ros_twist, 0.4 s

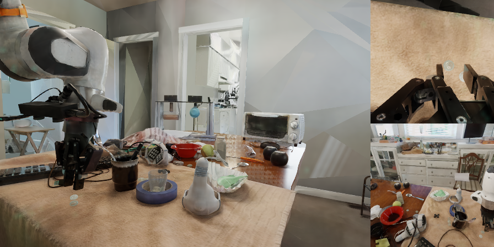R 294 114 56, -13 -4 -99, -36 93 1, 29. Camera 176 -395 244, 67 74 -9, 75 -67 3

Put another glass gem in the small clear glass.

twist: {linear: {x: -0.001, y: 0.001, z: 0.000}, angular: {x: 0.00, y: 0.00, z: 0.00}}
gripper: {position: 0.029}
